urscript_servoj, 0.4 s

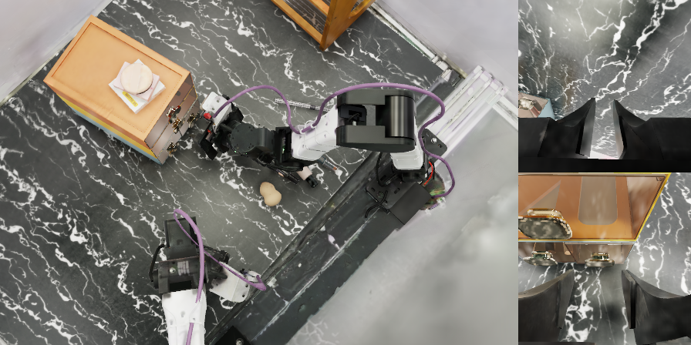R joints 43 110 42 48 28 10, 390 -51 55, 93 21 -29, 22 -98 0, 63. L joints -37 72 51 -61 8 116, 195 165 90, 2 -17 -98, -44 88 -17, 22. Camera 46 119 1264, 14 -15 -98, -71 -70 0
servoj([0.7482, 1.9122, 0.7328, 0.8363, 0.4898, 0.1745]) # right
rq_move(77) # right
servoj([-0.6449, 1.2653, 0.8828, -1.0668, 0.1356, 2.0235]) # left
rq_move(192) # left

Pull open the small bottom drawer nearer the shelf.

servoj([0.7218, 1.9687, 0.8119, 0.7947, 0.4551, 0.1674]) # right
rq_move(76) # right
rq_move(194) # left
